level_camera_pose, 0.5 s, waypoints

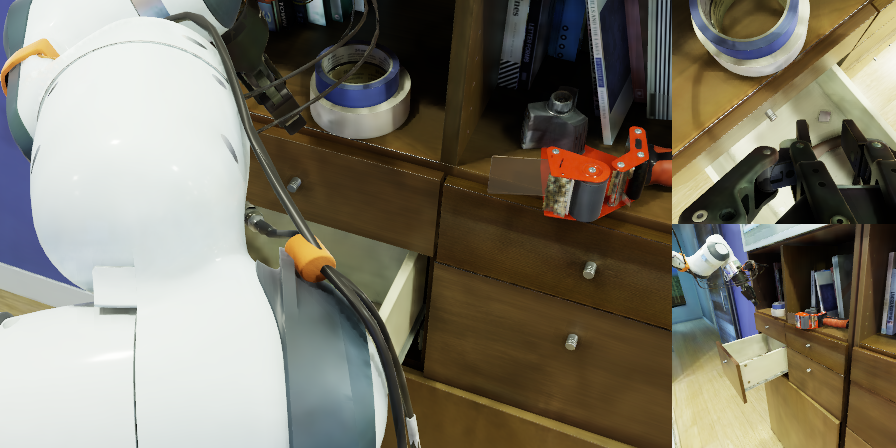R -52 627 810, 38 89 24, 48 4 -88, 25. Camera 1062, 0 70 72, 100 0 0
R487657452538589524548504412025

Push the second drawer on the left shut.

R475665440528592527555508417000
